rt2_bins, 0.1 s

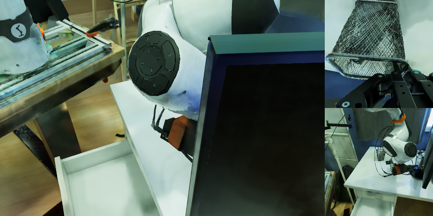R 577 197 103, 9 71 -70, -99 2 -10, 11. Camera 717 -219 501, -48 55 -68, 75 66 0

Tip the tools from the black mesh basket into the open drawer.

0 127 127 132 128 128 128 254
